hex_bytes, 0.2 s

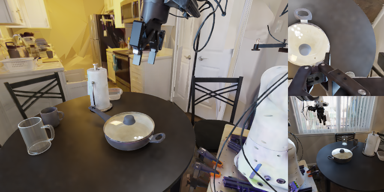R 0 87 428, -21 98 -4, -49 -14 -86, 81. Camera 527, 0 41 91, 100 1 0

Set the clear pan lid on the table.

7A57898C080D81380B140
